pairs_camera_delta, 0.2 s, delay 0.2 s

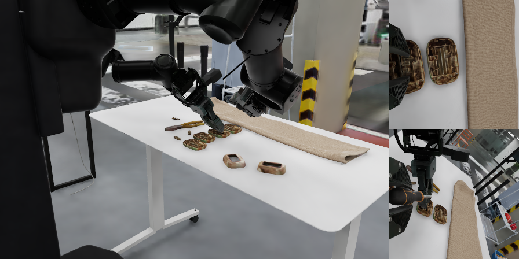R 141 -72 1137, -15 6 99, 79 61 8, 26. L 89 2 1384, 48 65 59, 57 28 -77, 33. Camera 500, 0 -94 -35

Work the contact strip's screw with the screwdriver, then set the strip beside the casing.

R: position x=-8 y=-3 z=+5 rotation rx=+0.0 ry=+0.3 rz=+0.6 grip=-26 | L: position x=-3 y=-24 z=-9 rotation rx=+2.1 ry=+7.7 rz=+0.4 grip=-11
